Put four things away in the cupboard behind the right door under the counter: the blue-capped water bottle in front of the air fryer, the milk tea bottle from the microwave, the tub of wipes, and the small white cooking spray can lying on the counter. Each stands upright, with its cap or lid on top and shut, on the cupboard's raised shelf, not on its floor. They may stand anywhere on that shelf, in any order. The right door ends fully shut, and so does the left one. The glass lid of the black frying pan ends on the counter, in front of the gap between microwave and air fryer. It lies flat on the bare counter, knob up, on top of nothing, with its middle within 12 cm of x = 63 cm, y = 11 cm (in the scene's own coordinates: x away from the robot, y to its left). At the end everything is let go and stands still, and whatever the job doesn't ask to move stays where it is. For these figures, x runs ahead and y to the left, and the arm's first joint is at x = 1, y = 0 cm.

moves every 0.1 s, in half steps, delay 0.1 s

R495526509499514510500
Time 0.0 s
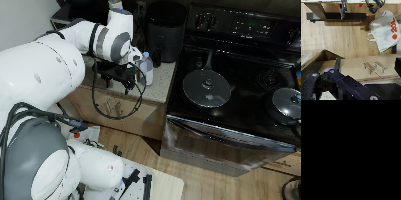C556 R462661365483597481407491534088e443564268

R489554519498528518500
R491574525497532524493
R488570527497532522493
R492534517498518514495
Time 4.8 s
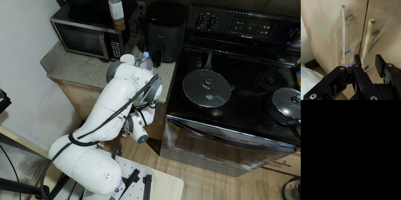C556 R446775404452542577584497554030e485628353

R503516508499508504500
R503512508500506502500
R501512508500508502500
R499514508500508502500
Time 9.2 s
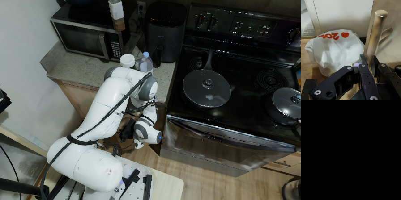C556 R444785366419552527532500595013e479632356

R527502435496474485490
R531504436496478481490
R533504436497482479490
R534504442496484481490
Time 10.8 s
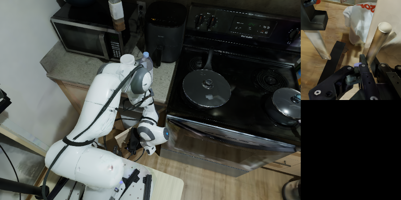C556 R459786341428569501502501600013e474627357

R501502492
R501502494
R501502494
R501502494
R501502494
R501502496
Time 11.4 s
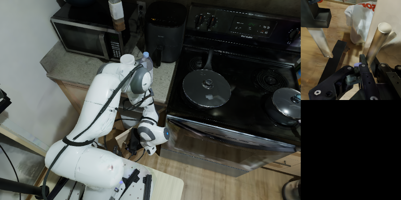C556 R459786341428570500501501600013e474627357

R499502496
R498502498
hold
R498502498
R498502498
hold
R498502498500500500514
R498502498500500500511
R498502498500500500511
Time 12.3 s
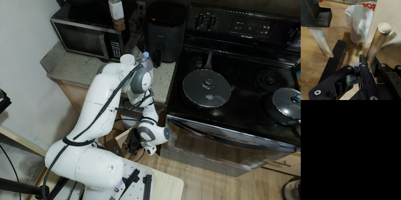C556 R459786340428570500501501600021e474627357

hold
R501498504
R502498502
hold
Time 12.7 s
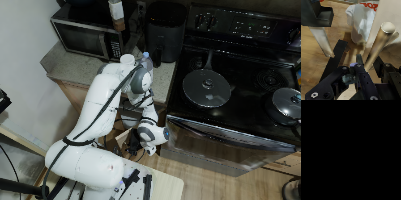C556 R459786340428570500501501600025e474627357

hold
hold
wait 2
R518474500500498498500
R536450501503496494500
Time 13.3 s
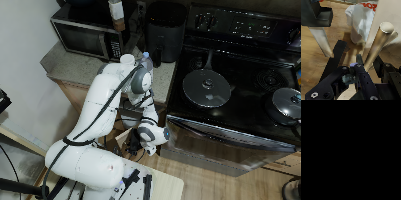C556 R460785340428570500500501600025e474623356

R534424505508492487500
R516420502511486479500
R504414497515478476500
R504406501519476476500
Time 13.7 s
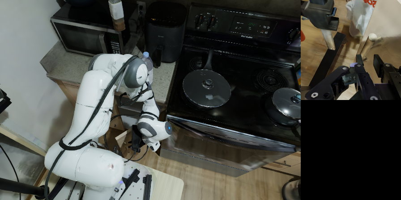C556 R465769341438578499489492599025e469606350

R508404503520476483500
R508408503522474487500
R503418510519470490500
R498422516519468490500
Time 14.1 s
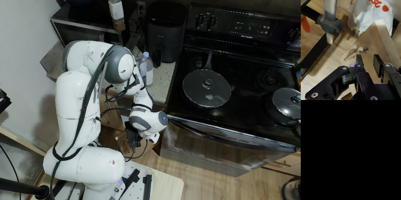C556 R467749343446584502468478592025e461585336

R495426520519468490500
R493428521519470490500
R495432520517468490500
R497436524515468490500
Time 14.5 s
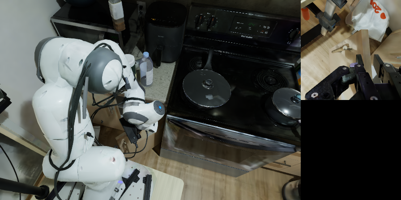C556 R465734348451587502446467577025e457572318

R497440524513468490512
R499444524512466487512
R501448524510466485509
R499450524510468485500
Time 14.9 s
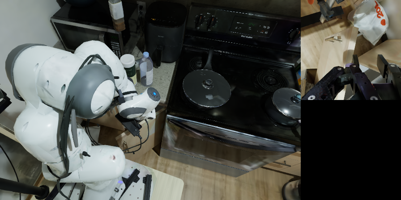C556 R464722354458591500425466557037e456565300

R499454522506468483508
R499454520505468480508
R500458518505468478505
R500460514503470478500
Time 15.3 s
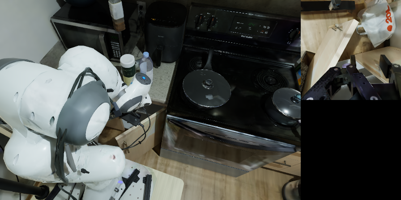C556 R464713359471596496410474535045e455563287

R500464512501470476507
R498464514499470476507
R498466512499472476507
R500468512499472474500
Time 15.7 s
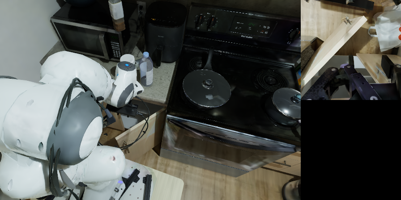C556 R463705361491599492401492510052e452563279

R500470514498472471507
R500472516496474471507
R500474518494474473505
R497476520494474473500
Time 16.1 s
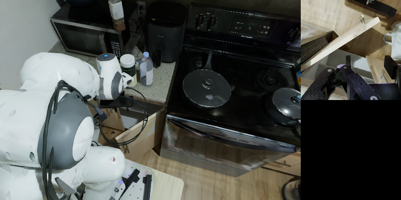C556 R462700364510599489401509491059e449563277

R497478522494474473507
R497480526494474473507
R494482527492474473505
R492482529490474472500
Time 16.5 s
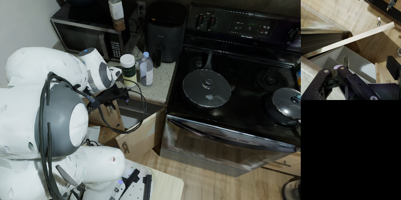C556 R461695369534593488410529467066e446563281

R492484531488476472507
R492486533487476474507
R491488537487476474505
R489488539487476474500
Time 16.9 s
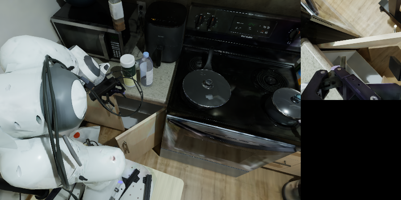C556 R460692374551585487423539450073e444563289

R488488541485476474508
R486490541483476476508
R488492543483476476505
R486494545483476476500
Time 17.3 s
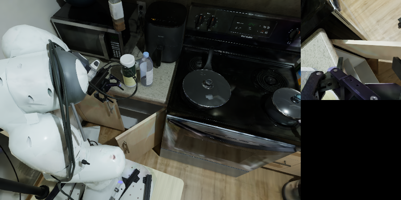C556 R458690381568572489442545432081e441565301

R486496547481476477507
R483496548481476477507
R485496552481476477507
R483498552481476477500
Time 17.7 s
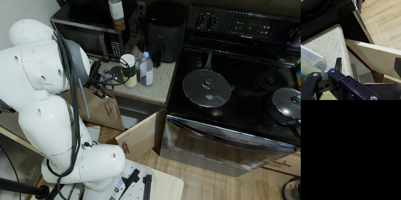C556 R455689390581558493463542417088e438570314

R483502552481476477500
R485502554481476477500
R484504556479478477500
R484504558479478477500
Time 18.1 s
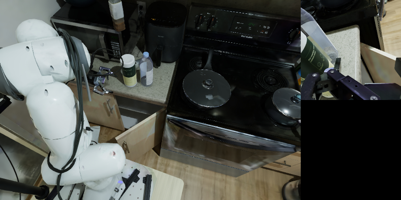C556 R453689401590543501486532406088e434577326

R486508561479478477500
R488510561479478477500
R492508559481482479500
R493508552484486482500
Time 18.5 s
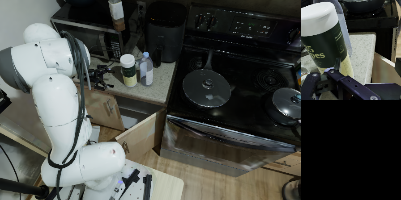C556 R451691413596528509505517402088e430585335

R492506541486488486500
R493504523493492493500
R495504520495494495500
R497504520493494493500
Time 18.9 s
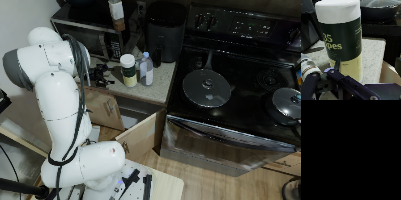C556 R450692418597522514512509401088e427590340

R495506524493494493500
R493506521495494493500
R496502518497494496500
R498504516497494496500
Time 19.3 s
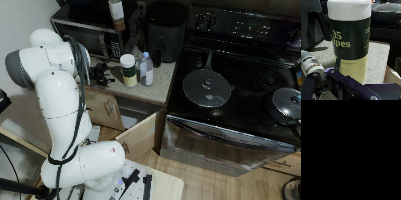C556 R450692422597518517516504401088e426593342

R496506518495494495500
R496506516497496496500
R495504509
R496502503
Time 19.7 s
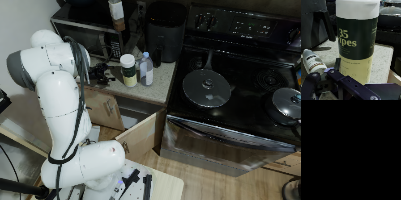C556 R450693424597516519519501402088e426594343

R496502503
hold
hold
hold
hold
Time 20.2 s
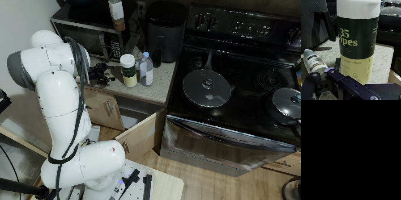C556 R449693424597516519519501402088e426594343

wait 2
R520504513
R541508528
R553512529
R548510521498500500500
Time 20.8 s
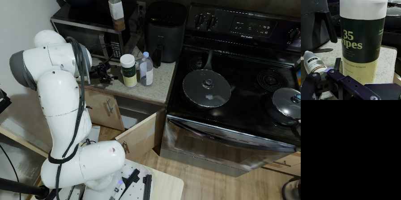C556 R456694429597516519519501402088e427595344

R537506509
R537508507
R539508507
R533506506
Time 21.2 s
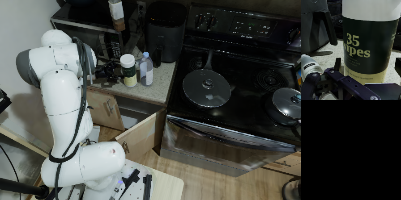C556 R464696431597515519519500402088e430596345

R524504503
R510502499
R510502499
R512502502
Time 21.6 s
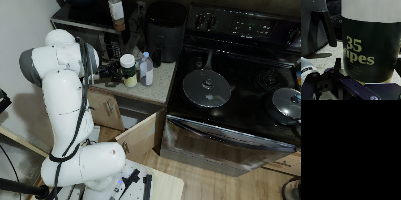C556 R468696431597515519519500402088e432596346

R518504502
R518504500
R514504500
R512502502
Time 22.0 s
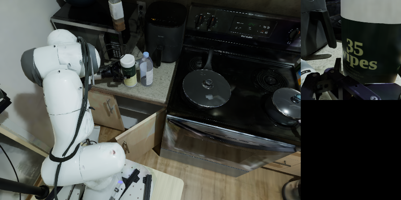C556 R471697432597515519519500402088e433596346

R506500501
hold
hold
hold
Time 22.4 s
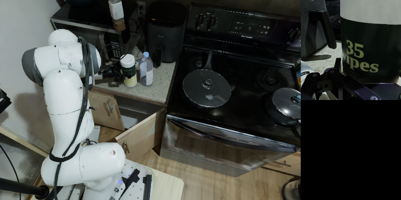C556 R472697432597515519519500402088e433596346

R500500498500500502460
R500500498500500502460
R502500498500500500460
R502502498500500500460
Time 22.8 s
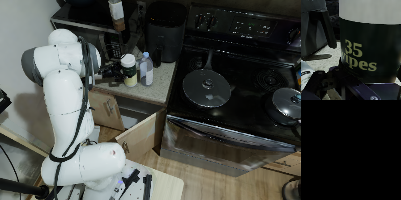C556 R472697432597516519519500402078e433595346

R502502500500500500460
R500502500500500500460
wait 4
R494476497
R489452494
R486442482
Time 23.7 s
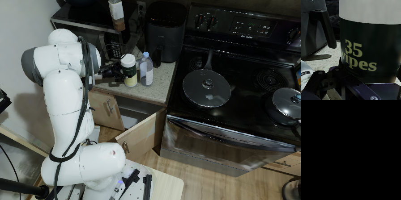C556 R471694432597516519519500402078e433593344

R486452468
R489476448500502498490
R488480436
R487480430
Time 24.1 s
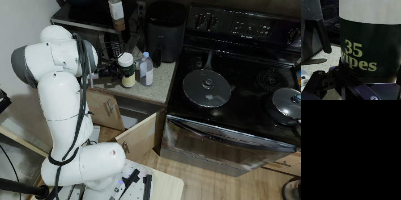C556 R469689422597516518518500402078e433587338

R487484430
R491492430
R491496430500502498490
R493498430
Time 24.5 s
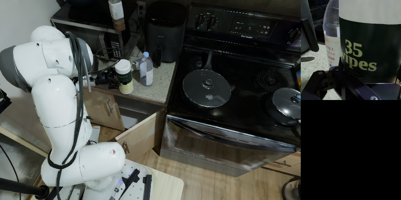C556 R467689408597516518518500402078e433582332

R491502432
R495510435
R498516437
R503530446
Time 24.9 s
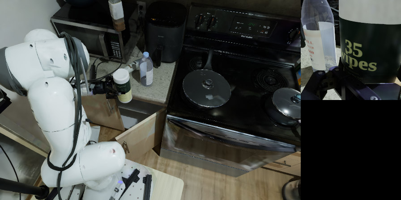C556 R466692394597516517518500402078e432580330

R504540454
R508552469
R509556477
R512558487
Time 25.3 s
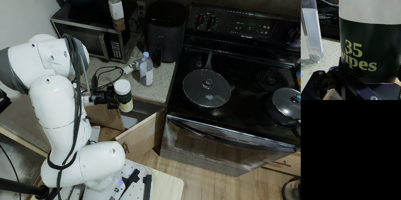C556 R468704386597516517517499402078e430584334

R511558493
R510558499
R510560499502500500490
R510560501
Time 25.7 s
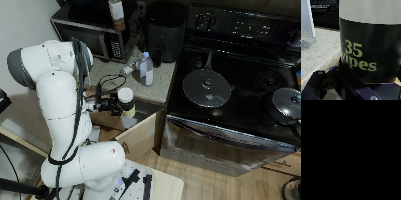C556 R470720383597517517517500401078e429595344

R510560503502502500490
R509560507504502501490
R509562511504502503490
R510560513
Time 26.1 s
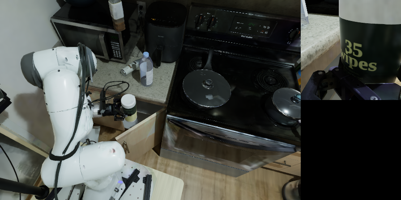C556 R472732384597518516516501401078e428604350

R510560513502502500490
R510562515
R508562517504502501490
R510560519
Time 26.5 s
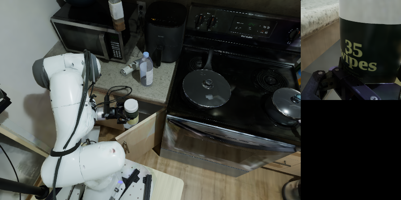C556 R474747385597519514514503401078e427617356

R510558519
R511560520
R511560520
R513560522501500496490
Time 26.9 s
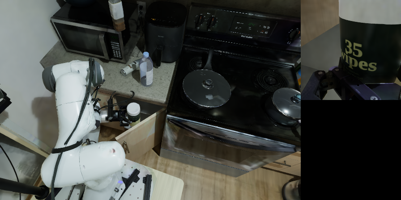C556 R477761388597520514514503401078e427630360

R513558522
R511560524499498494490
R511558524499498494490
R513558524499498494490
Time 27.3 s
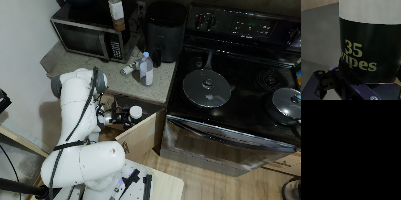C556 R480775390597518514514502401078e427644361

R513550524499496496490
R508528519
R504520517500496498490
R504518519501494496490
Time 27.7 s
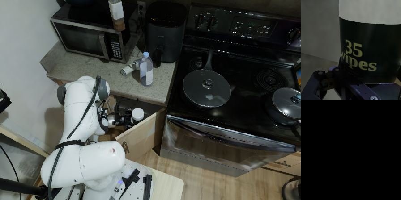C556 R482784393597517515515501401078e427656360

R508524517501494496490
R506520513500494498490
R502508514
R504498517500494498490
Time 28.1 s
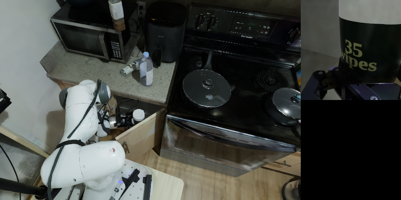C556 R483789394597517518518500402078e427661359

R508498517501492496490
R510498519500490498490
R510498519502492498490
R508496519502492498490
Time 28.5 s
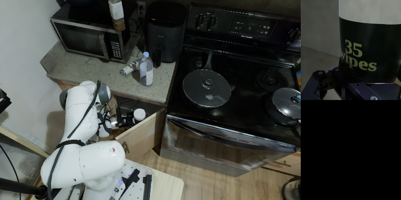C556 R485790396596516523523500403078e427662359

R504494513500494498490
R499494508
R499490508
R499490508
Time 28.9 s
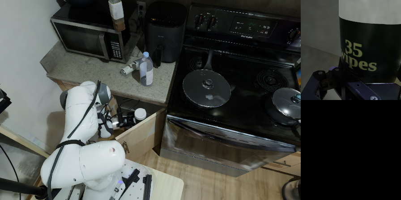C556 R485791397596516525525500403078e427662359

R499490508
R497492504
R500496502
hold
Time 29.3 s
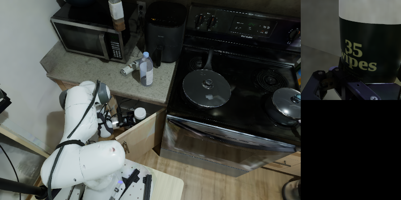C556 R485790398595515526526500403078e426662359

hold
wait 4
R511498526500496500490
R519498551500490500490
R529502566500488500490
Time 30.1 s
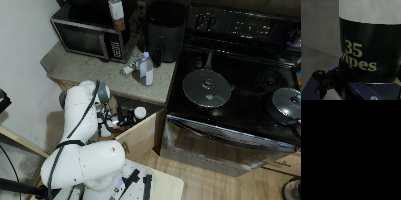C556 R487789403595515529529500404078e427662359

R532506559500490500490
R531506557500490500490
R530504561500490502490
R530504561500490502490
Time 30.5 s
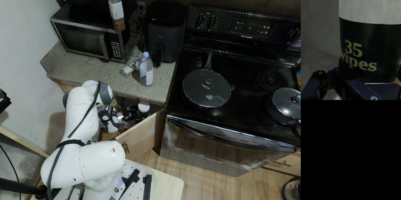C556 R493789415592515535536500407078e430664359

R532506559500492500490
R535508555500492500490
R535506553500492500490
R543504544500492502490
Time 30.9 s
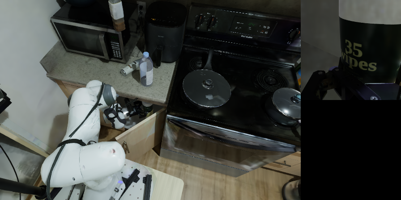C556 R500789427590514540541500409078e435667360

R548504533500492502490e540510503
R551506523500494500490e540508503
R550504519500494500490
R527506512
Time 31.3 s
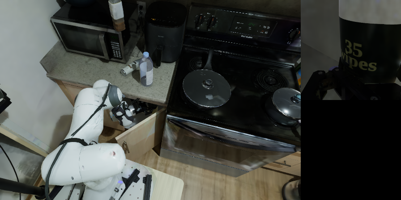C556 R511789432589514544544500410078e440668360

R519504511
R521502511500496500490
R529504512
R527506508
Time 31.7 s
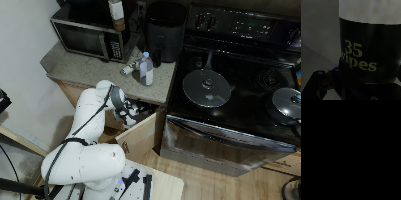C556 R515789434588515546546500411078e443669360

R515508506e526506499
R509512505e525508497
R510512501
R508514503
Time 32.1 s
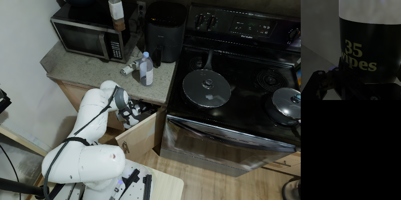C556 R518790435588515546546500411078e447671359

R497516504
R498516502
R502508500
R504502501
